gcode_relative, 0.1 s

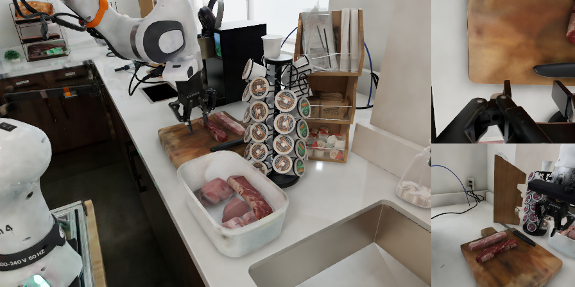R 455 174 140, 8 4 -100, 100 5 8, 51. Camera 199 -550 512, 34 80 -50, 90 -43 -8

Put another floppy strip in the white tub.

G91 G1 X8.5 Y11.7 Z-1.5 A0.1 B0.5 C-0.1 S56.1
